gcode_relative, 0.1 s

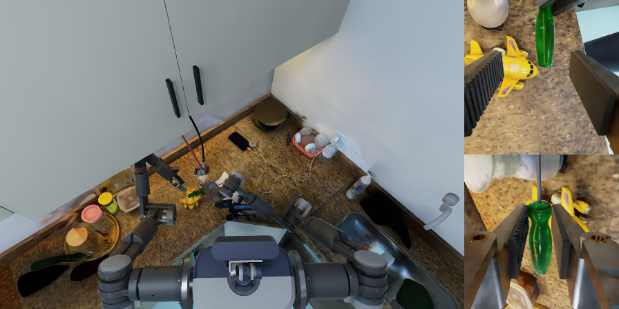R 454 178 152, 39 38 -84, -80 -31 -51, 19. L 464 270 196, -19 -49 -85, -87 -31 38, 52. Camera -87 35 1383, 53 -1 -85, -2 -100 0

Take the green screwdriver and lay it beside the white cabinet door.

T1 G91 G1 X-1.2 Y0.7 Z-1.1 A-0.2 B-0.2 C-0.2 S0.0
T2 G91 G1 X-0.6 Y-2.3 Z0.6 A0.0 B-0.2 C-0.3 S53.5
